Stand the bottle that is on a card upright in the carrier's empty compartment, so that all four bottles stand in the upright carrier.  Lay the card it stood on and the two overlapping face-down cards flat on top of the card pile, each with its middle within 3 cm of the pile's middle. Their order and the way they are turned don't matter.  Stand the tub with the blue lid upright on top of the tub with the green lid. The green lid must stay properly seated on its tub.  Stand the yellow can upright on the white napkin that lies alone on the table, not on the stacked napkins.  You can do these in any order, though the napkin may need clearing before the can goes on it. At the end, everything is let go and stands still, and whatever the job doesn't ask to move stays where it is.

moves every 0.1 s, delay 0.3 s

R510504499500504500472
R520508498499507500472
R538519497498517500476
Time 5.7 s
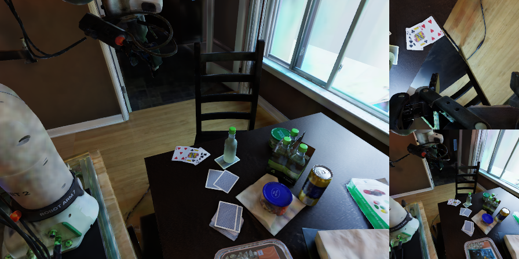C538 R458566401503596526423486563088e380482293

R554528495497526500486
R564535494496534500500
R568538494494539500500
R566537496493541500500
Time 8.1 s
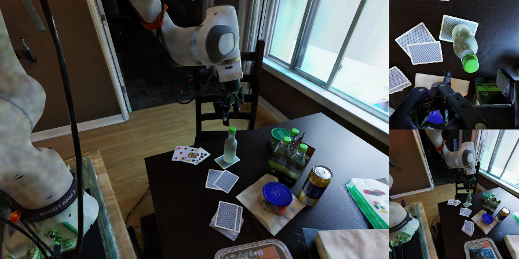C538 R527611396515598489568498574060e444481339

R502500499
hold
hold
hold
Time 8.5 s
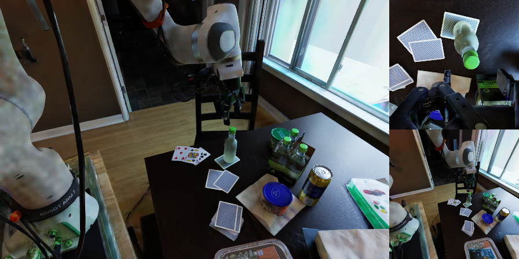C538 R528611395515598486569500573060e444481339

hold
hold
hold
R500508500
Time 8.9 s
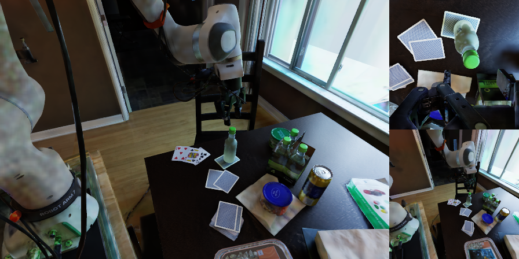C538 R528611395515598486569500572060e445481339

R501517500
R501527501
R502534502
R503532505
R504527506
R504516507
R504508507503499499500
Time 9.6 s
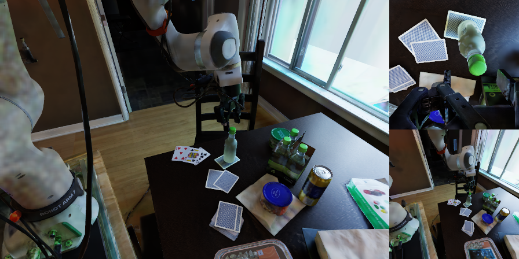C538 R528617394514598483569502572060e448483340

R503502506503499499500
R503500506503499498500
R502500505503499498500
R502500505503499499500
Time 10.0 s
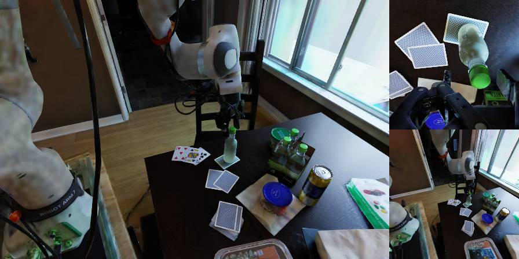C538 R528623394513598483569503572060e451486342

R501501503
hold
R498502500
R498501499
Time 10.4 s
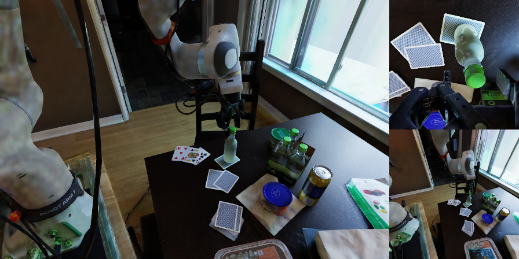C538 R529622395515598485569501573060e452486342

R497501499
R498500499
R498499499
hold
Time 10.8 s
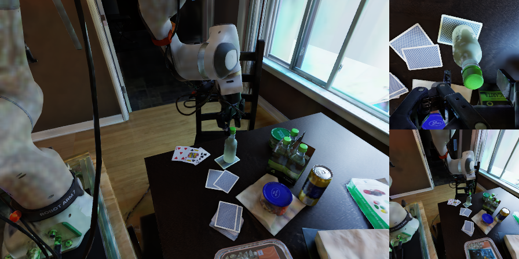C538 R529623396515598486569500573060e452486342

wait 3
R499499499500500500460
R499499499500500500460
R499499499500500500460
R500498499500500500460
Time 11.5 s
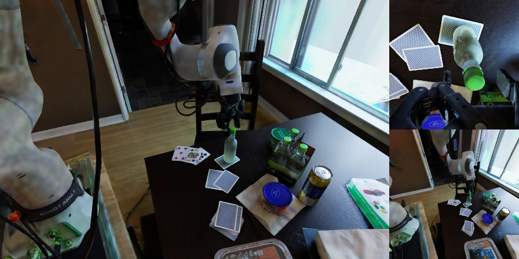C538 R529623396515598486569500573058e452486342

R500498499500500500463
R500498499500500500473
R500498499500500500475
R500498499500500500475
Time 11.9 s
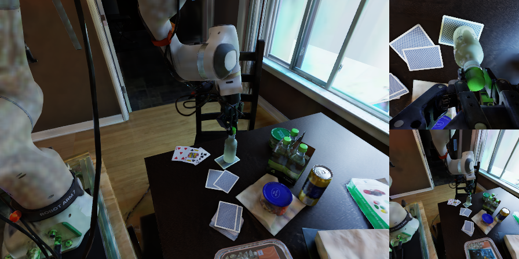C538 R529623395515598486569500573026e452486342

R500498499500500500475
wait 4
R500490501
R500481501
R501462500
R502446499
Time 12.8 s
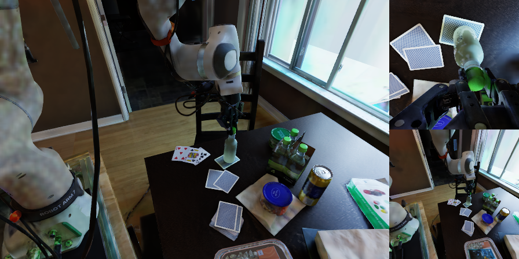C538 R529623395514598486569500573025e451485341

R508429495
R515418493
R530418491
R542422490
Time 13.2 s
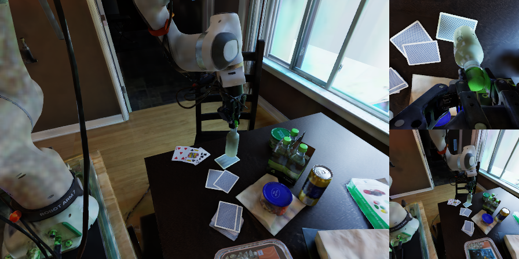C538 R530614396515598488568498573025e447482340

R557437488
R568450487498501502490
R579466486498502503490
R587478487499502504490
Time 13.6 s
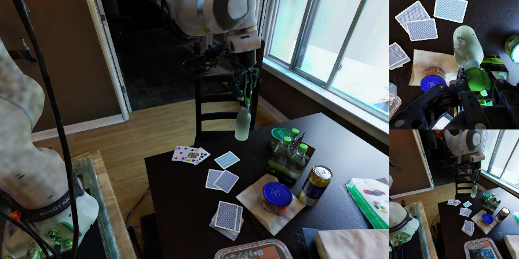C538 R538589393517598487568498573025e439478337

R592490489499502504490
R595498490499502504490
R590506491499502504490
R585510492499501504490
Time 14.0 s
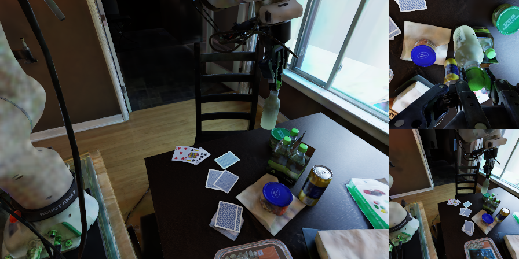C538 R558573387519597486568497573025e445481337

R571519494498501504490
R559525496498502503490
R541528499498502503490
R528528500498502502490
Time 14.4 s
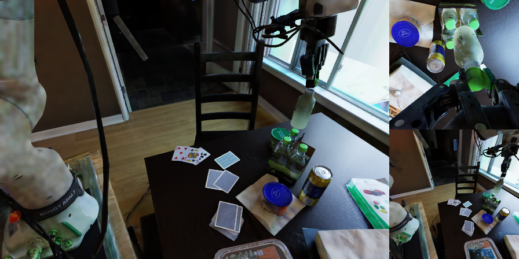C538 R581571383517598487568497573025e461492339

R517522501497502502490
R510515501497502502490
R507510500496501502490
R505508499496501502490
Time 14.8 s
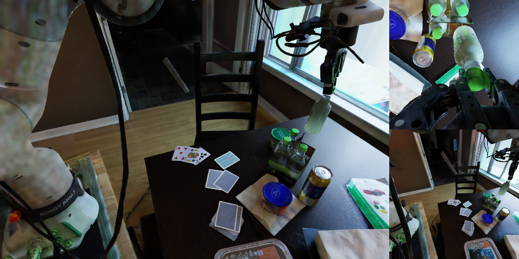C538 R592576382516598489569497573025e471502341

R504508498496502502490
R504510497496502501490
R506509498497502500490
R507505499
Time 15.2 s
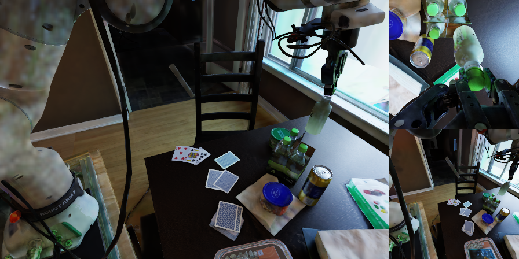C538 R592577382516598488568498573025e472505342

R507498499
R505494499
R502493499
R500495499
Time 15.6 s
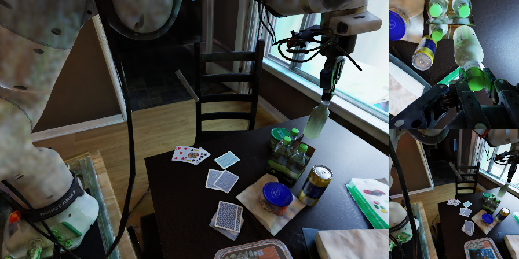C538 R593581382514598486569501573025e474507343

R498498499
R497500499
R497501500
R497501500
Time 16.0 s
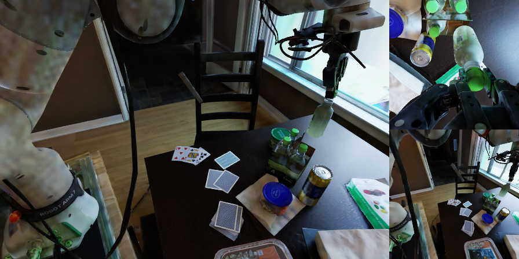C538 R594579382515598485570500572025e474508343

R497501499
R497501499
R497501499
R498500499
R498499499
R499498499
R499498499
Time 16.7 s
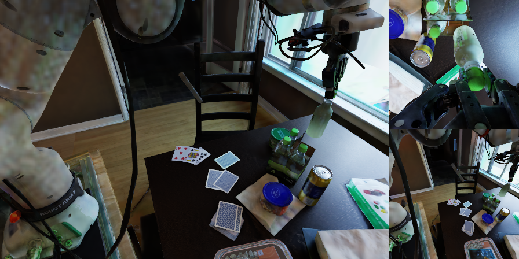C538 R594580382515598485570500572025e474508343

R499498499
hold
hold
hold
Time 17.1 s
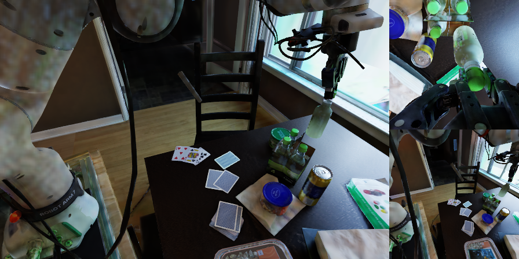C538 R594580382515598485570500572025e474508343

R502501500
R502501500
R502501500
R502501501
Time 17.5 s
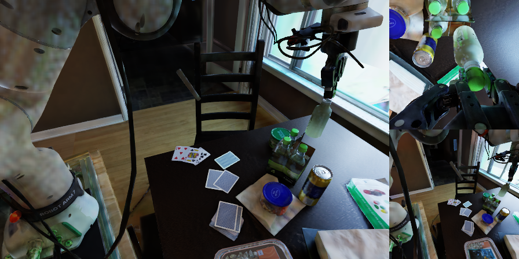C538 R593579382515598485570501572025e473507343

R502500501
R502500501
R502500501
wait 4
R500510500
R499519498
R498529498
R498536498
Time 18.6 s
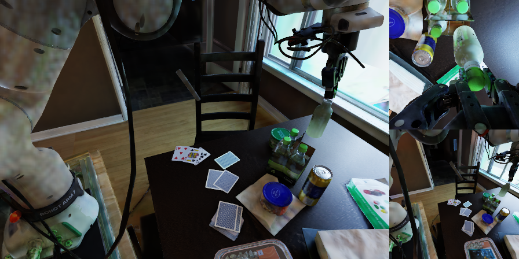C538 R594579382515598485570500572025e474507343

R499533499
R500528500
R501521500
R502517500
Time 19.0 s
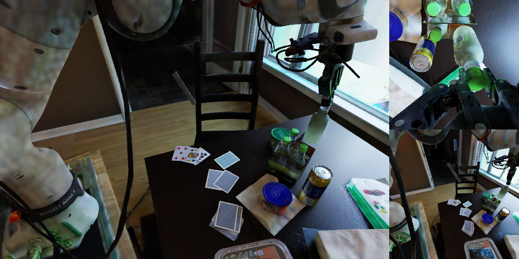C538 R593587381515598486569500572025e474507343

R502515501
R502515501
R502515501
R503516501
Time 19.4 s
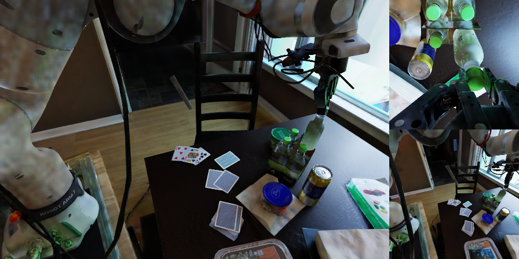C538 R593593381515598486569500572025e474508343

R503516501
R503516501
R503521501
R503525501
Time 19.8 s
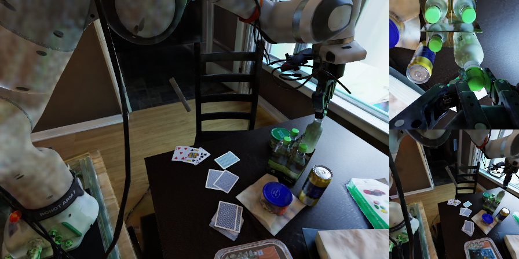C538 R592597381515598486569500572025e475509343

R503533501
R502538501
R502542501
R502543501
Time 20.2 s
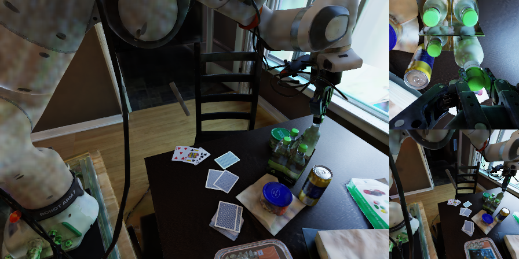C538 R592602381514598486570500572025e476510343

R503539501
R503534502
R503526503
R503519503
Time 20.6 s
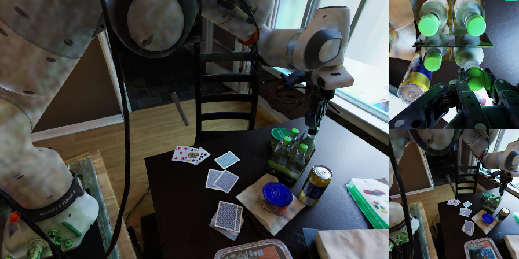C538 R592614380514598487570500572025e478514343

R503511503
R503505503
R503502502
R503502502
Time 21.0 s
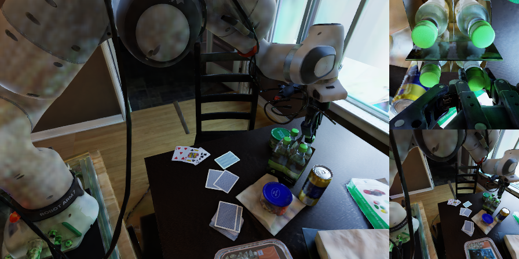C538 R592622380514598487570500572025e479517344

R503502502
R503502502
R503501501
R504501501
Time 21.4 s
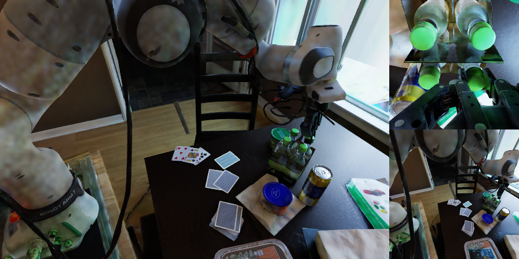C538 R592622381515598486570500572025e479517344

R503501500
R502500500
hold
hold
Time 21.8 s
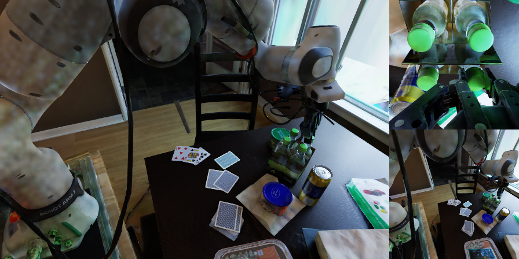C538 R592623381515598485570500572025e479518345

hold
hold
hold
R498500500500499501515
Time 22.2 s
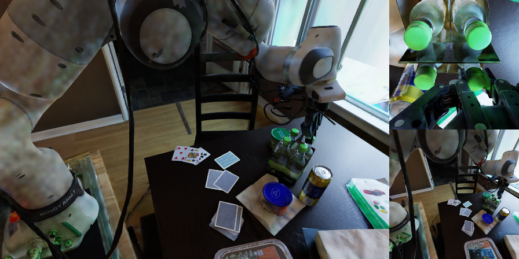C538 R593623381515598485570500572025e480518345

R498499500500499501515
R498490500500499501515
R498480500500499501508
R492464497498500501500
R486450494497500500500
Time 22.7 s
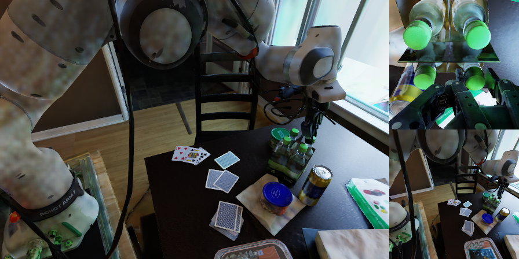C538 R593622381516598486570499572036e479518345

R469450485496500499500
R453456476494501498500
R429478462491503497500
R413496454490504494500
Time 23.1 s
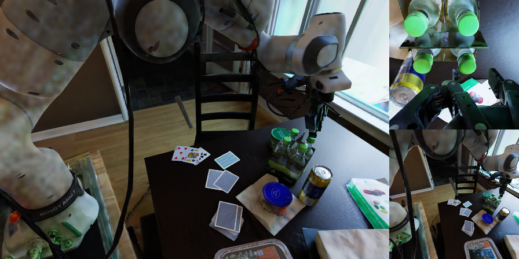C538 R595613382518597485570498571040e477514345

R403516450490504492500
R397529449490504491500
R400543453492504491500
R407553459493504491500
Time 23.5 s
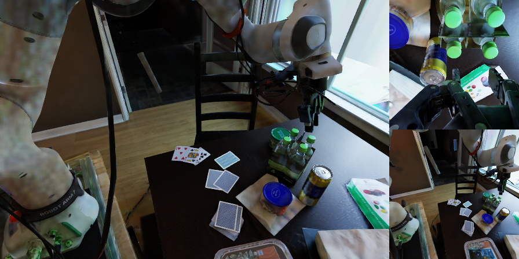C538 R584605374523594475571501570040e468500344

R424558469495503493500
R440561478497503494500
R459554488499502496500
R474549494500502497500
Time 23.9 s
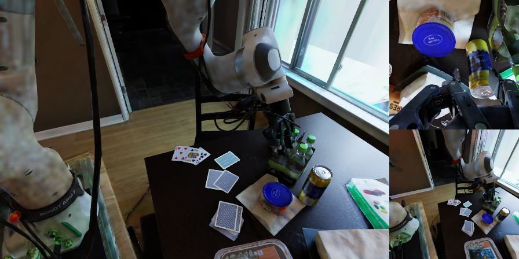C538 R561618360531587462574502567040e457490344

R484539498
R490531500501501499500
R493520502
R496511503
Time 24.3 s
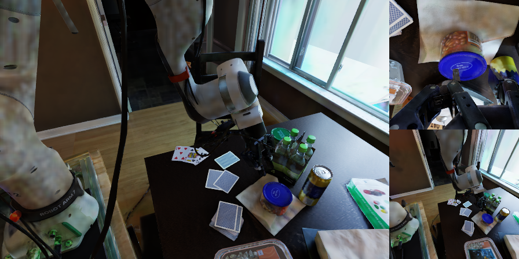C538 R550633355535584458576502565040e457492348

R497507503
R496505502
R495505502
R494506502
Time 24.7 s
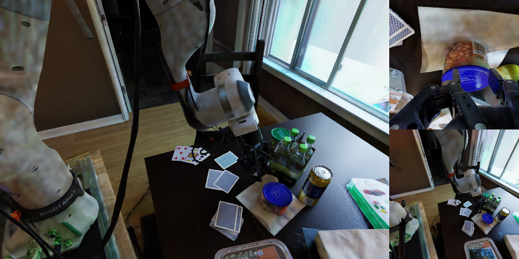C538 R549638355535583456576502564040e459495350

R494506502
R494505500
R494503499
R496500499
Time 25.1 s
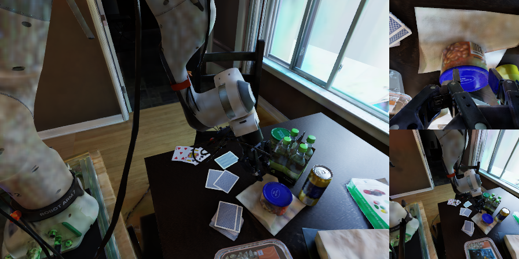C538 R550638355536583457576500565040e460495350

R498499500
R499498500
R499497500
R499497500
